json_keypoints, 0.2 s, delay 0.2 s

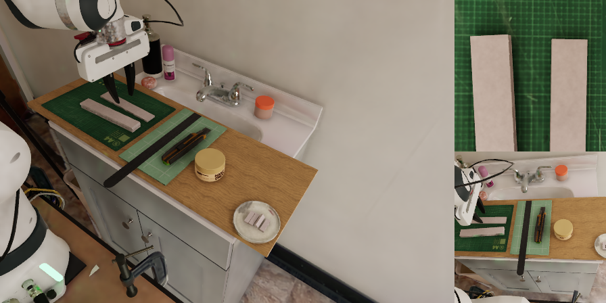R 418 163 63, 1 0 -100, 100 -2 1, 42. Camera -36 -420 533, 63 34 -70, 53 -85 7
{"arm": {"points": [416.9, 162.8, 182.5, 386.5, 163.5, 62.3, 448.7, 162.1, 62.7]}}

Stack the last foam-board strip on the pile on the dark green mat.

{"arm": {"points": [417.0, 162.5, 162.7, 386.5, 163.2, 42.5, 448.9, 161.7, 42.9]}}
